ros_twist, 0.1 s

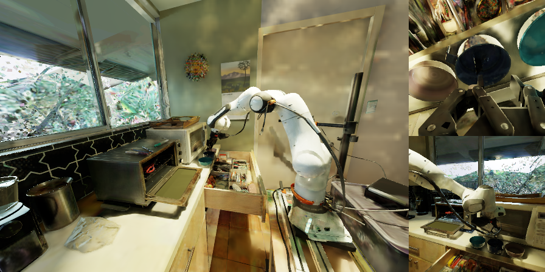R 615 -398 105, 36 0 -93, 27 96 10, 46. Camera 239 658 480, 36 -91 -23, -93 -36 -5

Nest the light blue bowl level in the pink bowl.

twist: {linear: {x: -0.046, y: 0.067, z: -0.012}, angular: {x: 0.36, y: 0.15, z: -0.56}}
gripper: {position: 0.046}
